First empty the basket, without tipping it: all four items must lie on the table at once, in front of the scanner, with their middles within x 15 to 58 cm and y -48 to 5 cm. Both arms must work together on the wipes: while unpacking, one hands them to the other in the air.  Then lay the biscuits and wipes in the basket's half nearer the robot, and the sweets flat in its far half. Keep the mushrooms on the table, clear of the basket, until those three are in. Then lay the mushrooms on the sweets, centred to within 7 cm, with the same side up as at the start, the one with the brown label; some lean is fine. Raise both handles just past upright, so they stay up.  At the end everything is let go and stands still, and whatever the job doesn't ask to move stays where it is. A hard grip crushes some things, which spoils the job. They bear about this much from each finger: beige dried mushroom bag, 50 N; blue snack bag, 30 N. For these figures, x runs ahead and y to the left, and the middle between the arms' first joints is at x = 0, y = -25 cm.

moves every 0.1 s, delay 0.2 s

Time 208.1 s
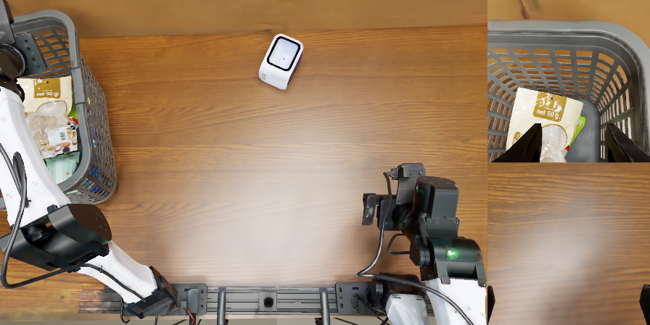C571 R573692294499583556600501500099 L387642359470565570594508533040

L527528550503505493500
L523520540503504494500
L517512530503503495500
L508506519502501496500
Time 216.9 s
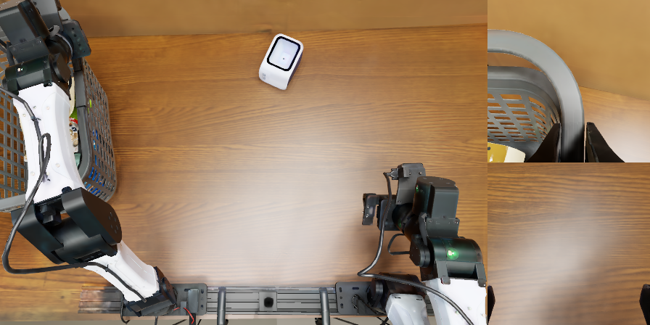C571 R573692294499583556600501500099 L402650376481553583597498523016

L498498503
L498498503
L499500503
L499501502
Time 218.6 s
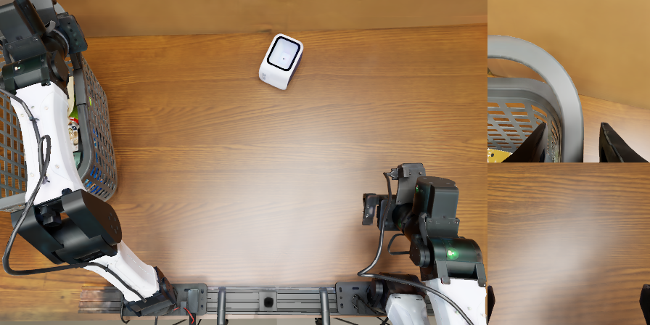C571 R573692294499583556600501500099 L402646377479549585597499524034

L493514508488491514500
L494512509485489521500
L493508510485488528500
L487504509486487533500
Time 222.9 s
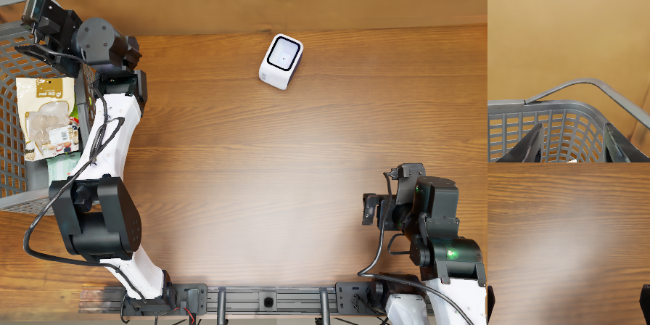C571 R573692294499583556600501500099 L397627351401494513514485598038

L528516523468506505505
L529521526464506506505
L522524530462506508500
L515524532462505508500
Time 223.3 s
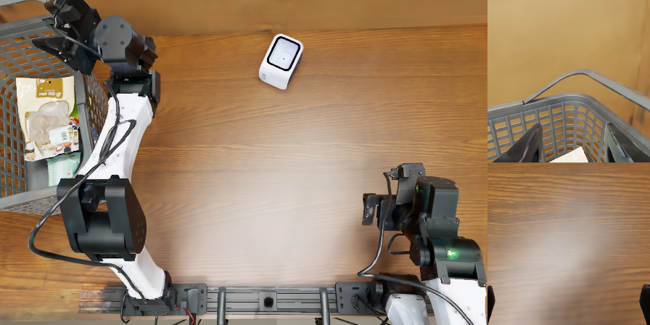C571 R573692294499583556600501500099 L406628355402495521521507598042

L506523534461506509500
L500518534465507508500
L496515533468508507500
L492516532470508506500
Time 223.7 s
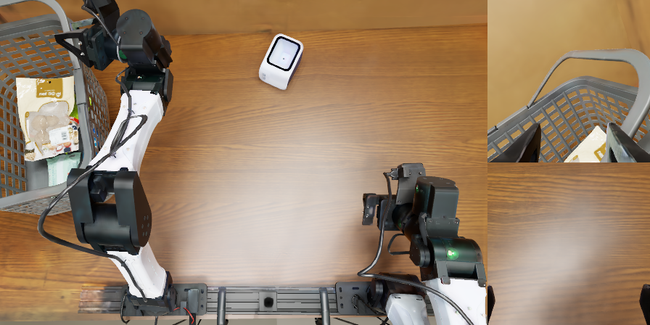C571 R573692294499583556600501500099 L411636362404499528523548584043

L491517529474508505500
L488517525477507504500
L489513521483505503500
L491509518488504502500
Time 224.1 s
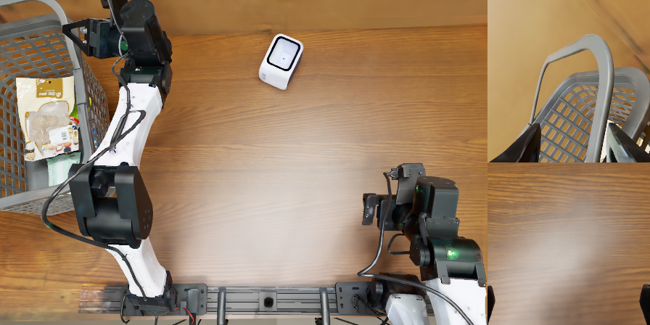C571 R573692294499583556600501500099 L411641369406504535526575561043

L493506515494503501500
L494504512497501500500
L493503511
L493503510
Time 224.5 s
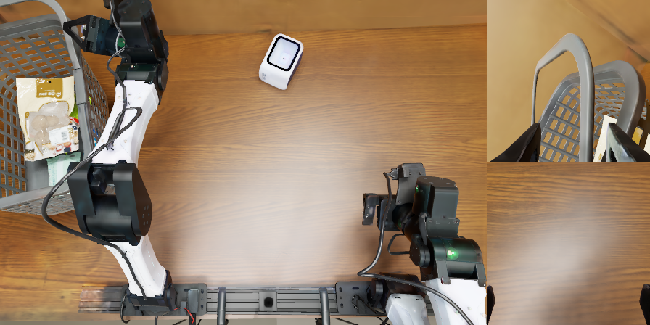C571 R573692294499583556600501500099 L410643371408507538527583550043

L493504510
L493504509
L495505507
L497502504
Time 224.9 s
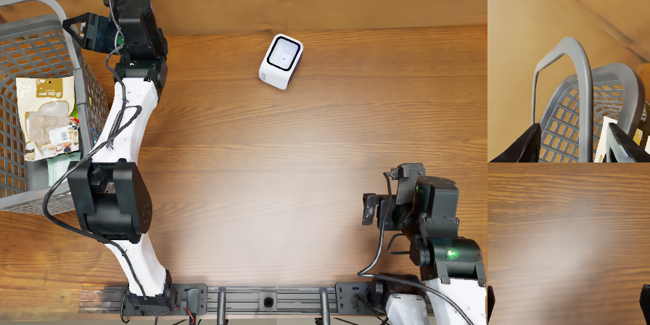C571 R573692294499583556600501500099 L409643373408508538527583549043

L499499502
L500498501
hold
hold
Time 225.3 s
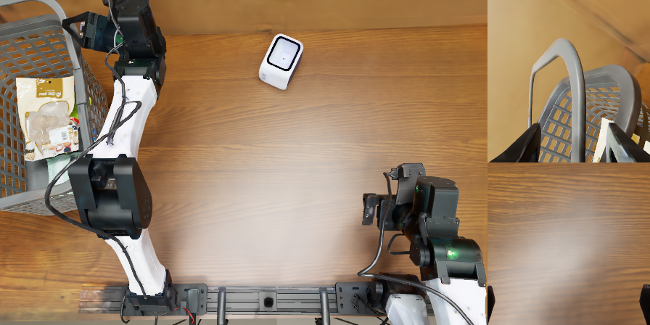C571 R573692294499583556600501500099 L408644374408508538527583549043

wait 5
L493500502
L487501505
L482502508
L480502509
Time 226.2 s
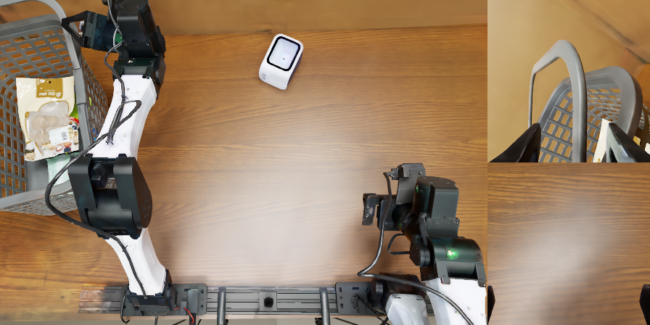C571 R573692294499583556600501500099 L407644374408508538527583549043

L481501510
L482500510
L483499509
L485500508
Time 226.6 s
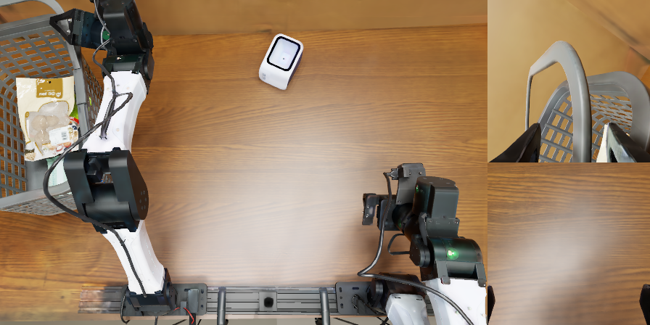C571 R573692294499583556600501500099 L400645377407508537527583550043

L491500506
L497500504
L501499503
L501498502
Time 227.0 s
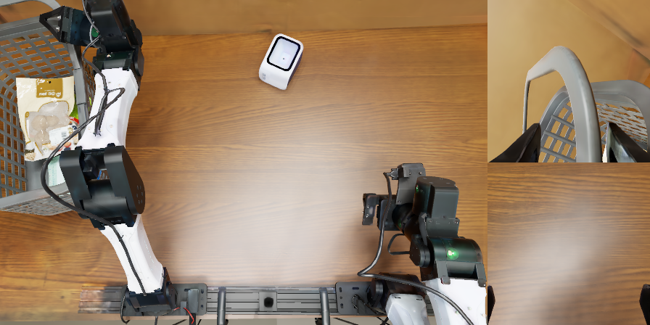C571 R573692294499583556600501500099 L395645378407508537527583550043

L501493501504501502500
L501489499508500504500
L501486493513498505500
L502490488514496505500
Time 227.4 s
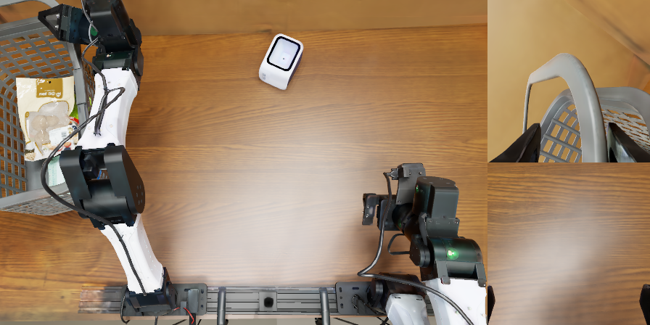C571 R573692294499583556600501500099 L395642379408505538526580555043

L502491482514494503500
L502491478514492502500
L502492475515491499500
L502492473516491497500
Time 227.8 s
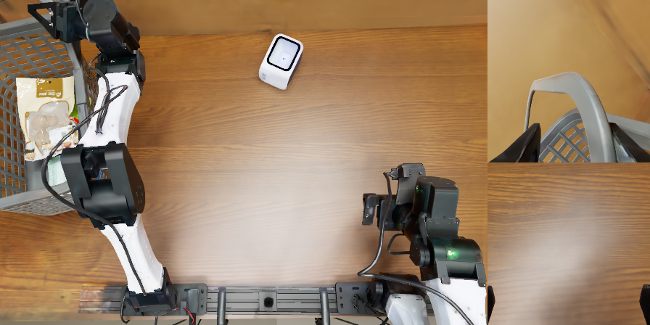C571 R573692294499583556600501500099 L395634377407490535521563574043

L503495472518491494500
L503494470521492492500
L504493468524494490500
L505492464527495490500
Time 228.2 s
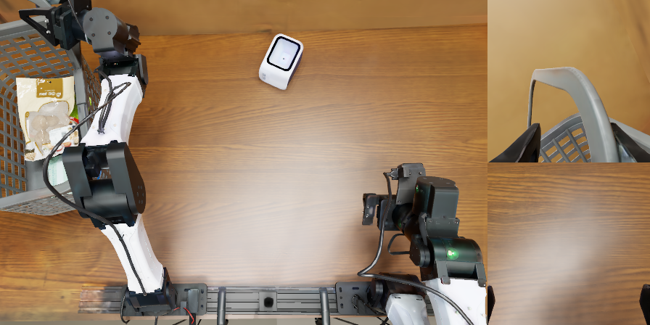C571 R573692294499583556600501500099 L395630370404485525516544588043

L507487459531497489500
L508485456532498489500
L508486457532498489500
L508488459532498490500
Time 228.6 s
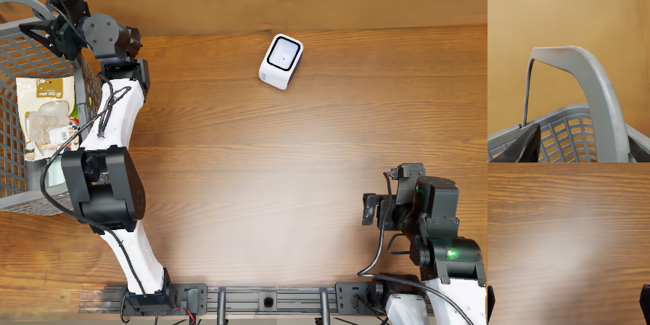C571 R573692294499583556600501500099 L395630363402489518516522596043

L507491465527499492500
L506493471522499494500
L505494478515499496500
L505496484509499498500
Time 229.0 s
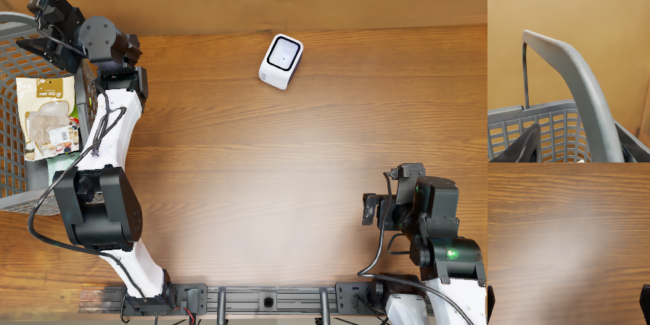C571 R573692294499583556600501500099 L396628355401493515515496599043

L505496486505499498500
L505497487
L504496488
L505496488
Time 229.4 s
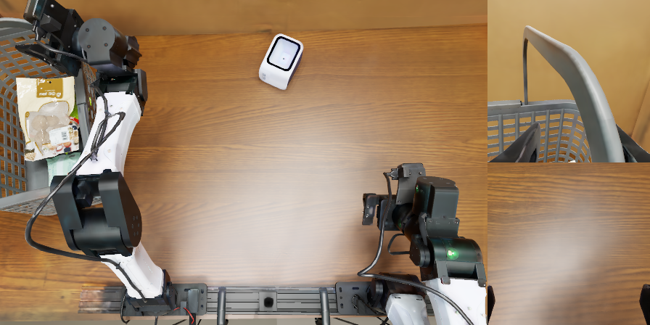C571 R573692294499583556600501500099 L396628353401493514515486598043

L504496490
L502497494
L501499497
hold
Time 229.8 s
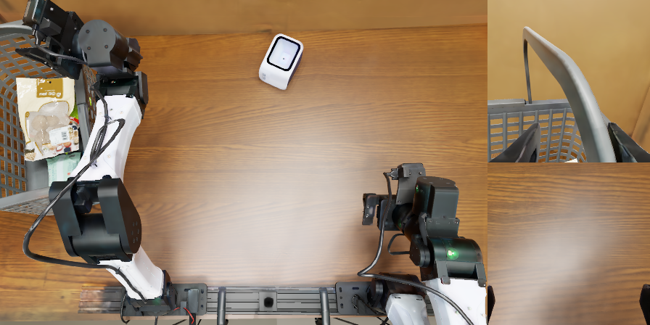C571 R573692294499583556600501500099 L398627350401494513514484598043

hold
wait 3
L507501504
L514500507
L524501509499504501500
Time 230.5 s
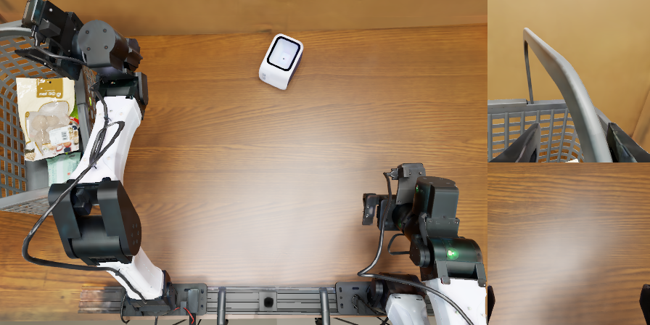C571 R573692294499583556600501500099 L398627349401494513514484598043

L528504513496507501500
L534508513494512502500
L538508510495515502500
L533502506499515501500
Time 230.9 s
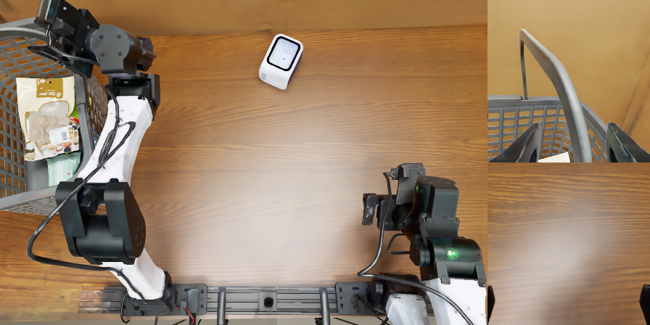C571 R573692294499583556600501500099 L406626351402494518518482597043

L525494504504513500500
L511494494509511496500
L503498486510510493500
L493499467518510486500
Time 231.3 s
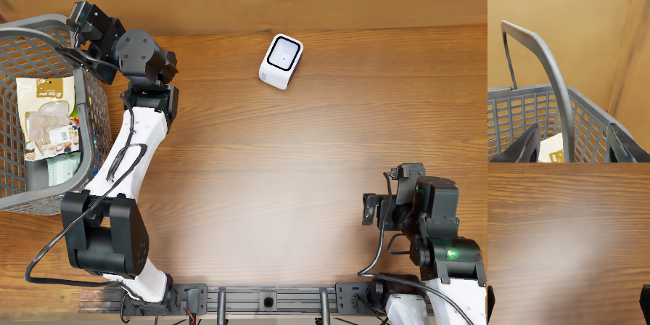C571 R573692294499583556600501500099 L416628351405496530530490595043

L486498453525511479500
L480497445532511471500
L475498446535510466500
L477504455533509464500
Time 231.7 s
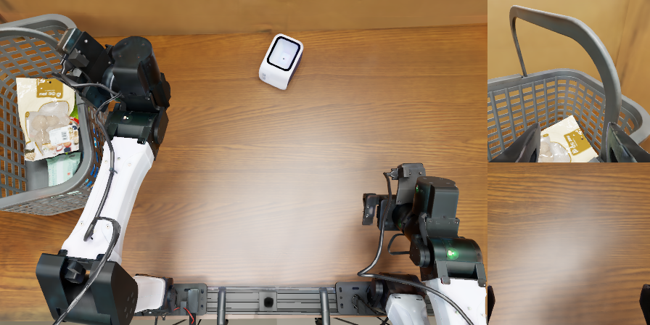C571 R573692294499583556600501500099 L414630336408507538537490592043

L481511463527509465500
L486515470521508467500
L489516473517508469500
L493512474516508470500
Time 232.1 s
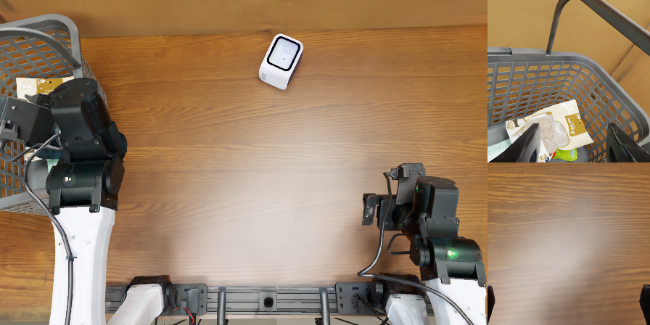C571 R573692294499583556600501500099 L404630314415525546532456584043

L496509473515509471500
L501507473514509472494
L504504473514509474494
L506501476513509476484
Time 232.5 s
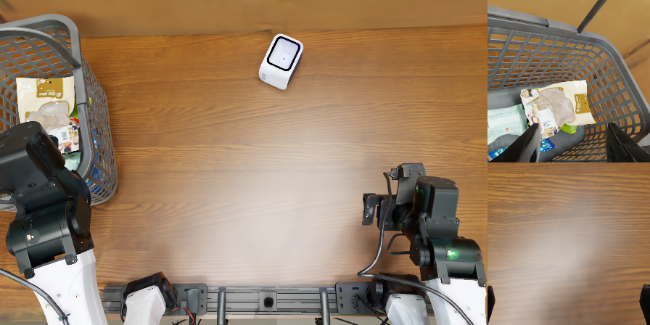C571 R573692294499583556600501500099 L399635298425543550516439577042

L506497479513510478487
L507494486512510481483
L507492491512511485488
L506496498510511488489
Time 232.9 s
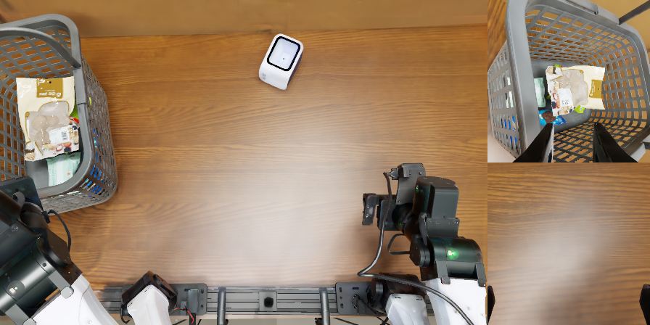C571 R573692294499583556600501500099 L397641283437558552496431572023

L505501501509510489494
L505511506505510490500
L503522508502508490500
L502527508499507491493
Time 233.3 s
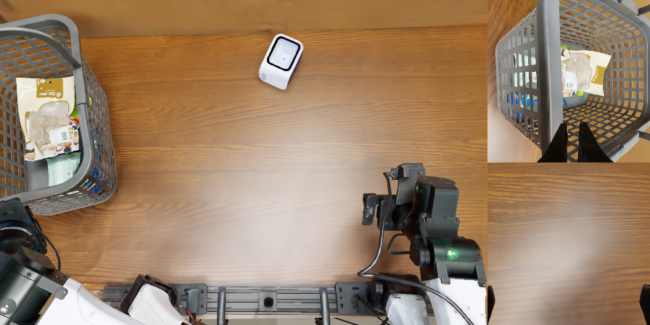C571 R573692294499583556600501500099 L399643278448563558486427567008

L501526505498504491493
L498514504499503495500
L497507503500502497500
L496503503
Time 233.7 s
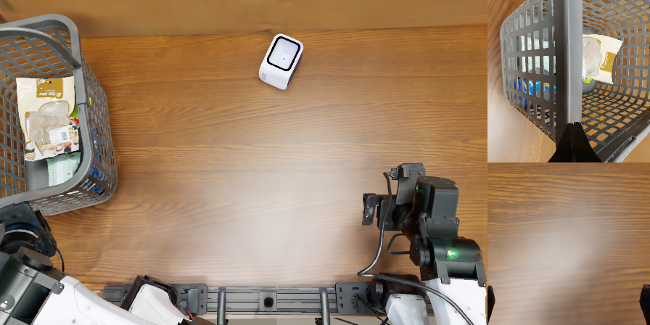C571 R573692294499583556600501500099 L400650279456567560483428568000

L496503503
L496503504
L496502504
L496502503
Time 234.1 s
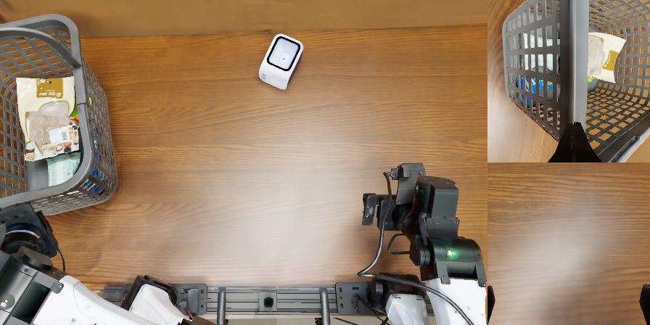C571 R573692294499583556600501500099 L401651279457568560482429568000

L497500502
L498499502
L499498501
hold
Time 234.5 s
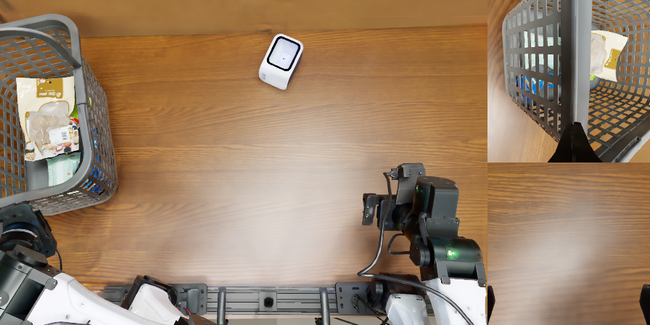C571 R573692294499583556600501500099 L400652279459568560482429568000

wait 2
L499507503
L499514505
L500524507
L501527508499499498500
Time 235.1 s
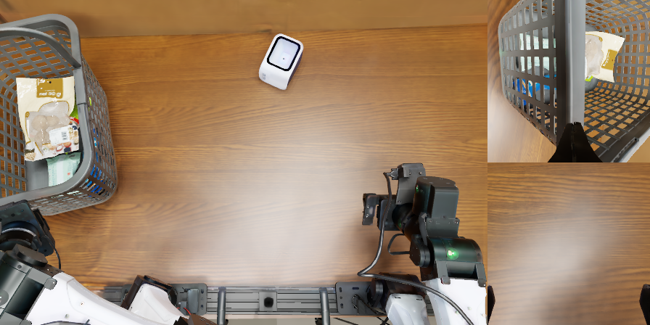C571 R573692294499583556600501500099 L399652280458567561483428568000

L501520507499497498500
L500514506499497499500
L498509507499496499500
L498508508499496499500
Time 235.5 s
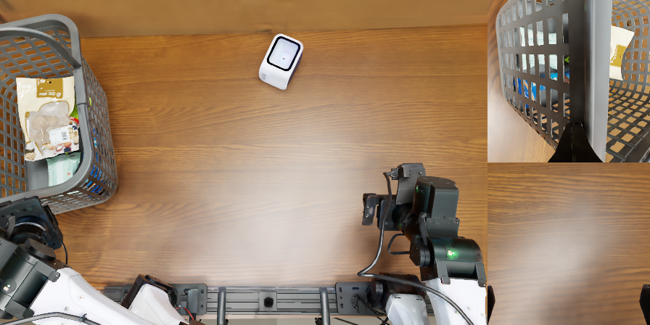C571 R573692294499583556600501500099 L398660284460568562484429568000

L499505507
L499502504
L499494503
L500487502
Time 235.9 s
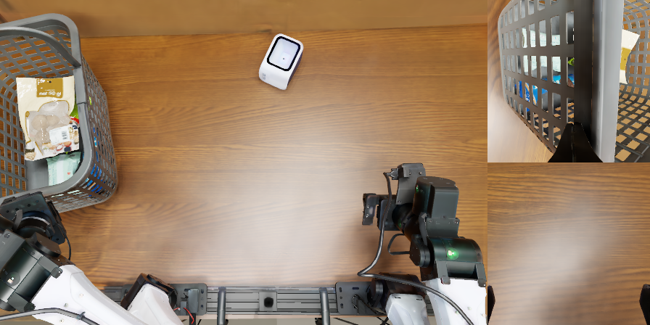C571 R573692294499583556600501500099 L398662285459569560482430569000

L499480502
L499472502
L497465505503499503500
L495459509505499505500
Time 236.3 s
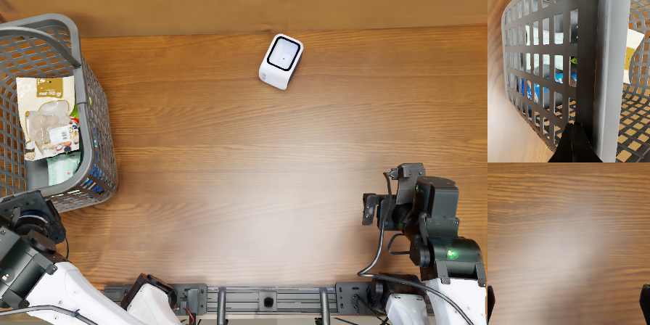C571 R573692294499583556600501500099 L398662285461572558479432570000

L492451517508499507500
L491446523510499507500
L492448525510498506500
L492453524509497504500
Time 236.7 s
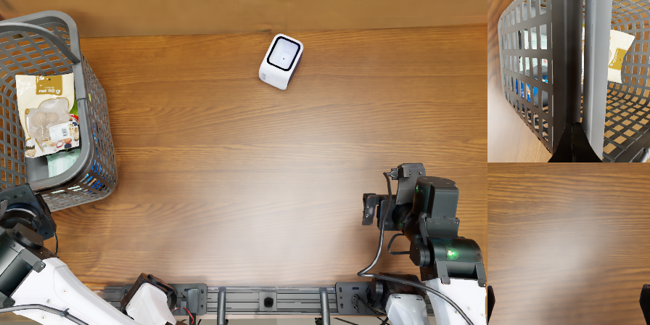C571 R573692294499583556600501500099 L397653288460570559481431569000

L491457525508495504500
L490460527508495504500
L488466531507494503500
L487471533507494503500
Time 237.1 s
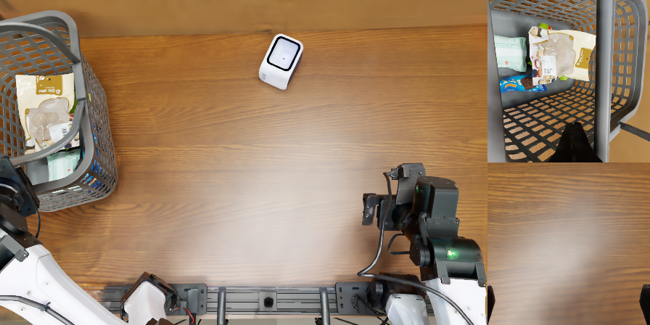C571 R573692294499583556600501500099 L395641297458563565485424564000

L487475535507493503500
L488476534507493503500
L488475534508493503500
L487475534508493504500
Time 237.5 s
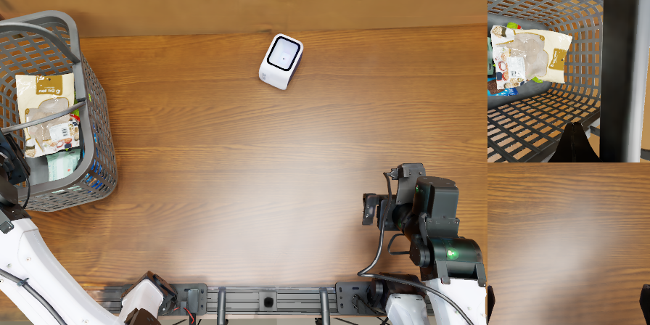C571 R573692294499583556600501500099 L391635310456558568486421559000

L488478532508493503500
L488481530507493503500
L489484529507494502500
L489485530507494503500
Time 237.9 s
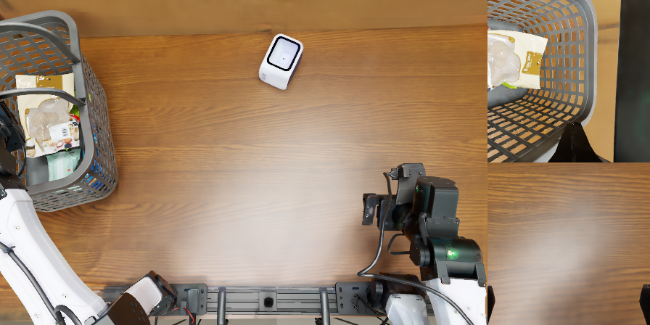C571 R573692294499583556600501500099 L388631322453553571487417554000

L491486526506495502500
L493487522506495502500
L496487513505495502500
L498487505504496502500
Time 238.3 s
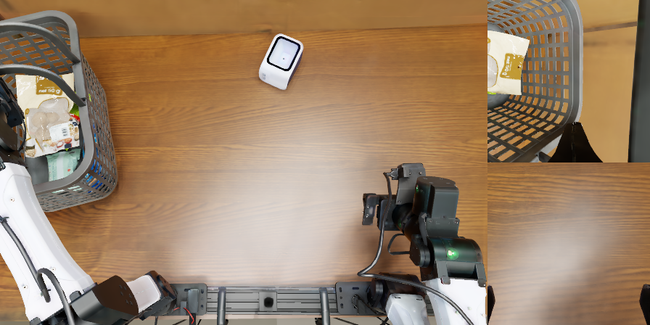C571 R573692294499583556600501500099 L385630332451549572487414550000

L499486501503496501500
L499485501503497501500
L499486501503497501500
L499487501503497501500
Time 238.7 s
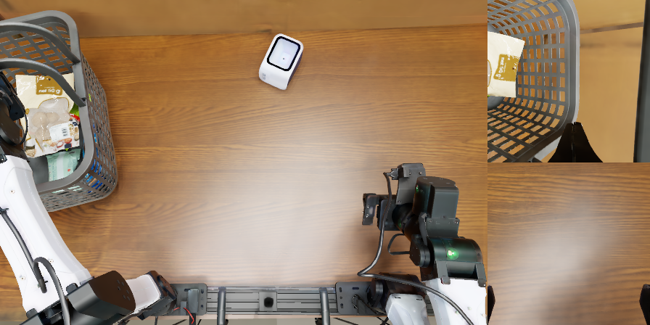C571 R573692294499583556600501500099 L384630334450548572487414549000

L500490500503498501500
L500494500
L500497500
L500497500
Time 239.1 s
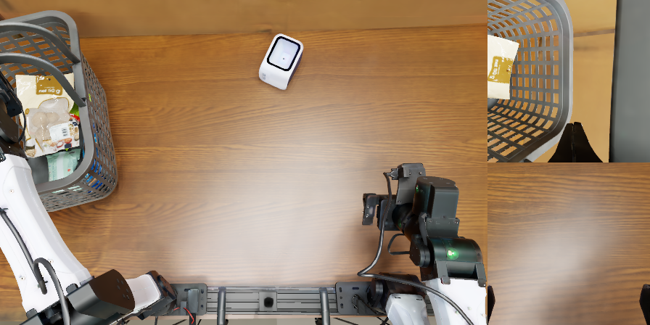C571 R573692294499583556600501500099 L384628335448546572487413547000

L500497500
L500497500
L501498500
hold
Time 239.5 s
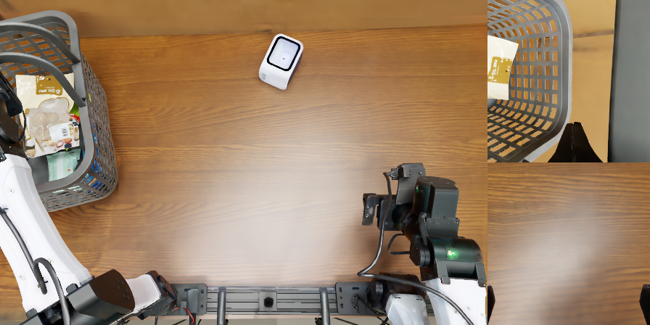C571 R573692294499583556600501500099 L384627335448546572487412546000

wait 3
L504497490
L508495480
L517494468500500500518
L524499460499500500518
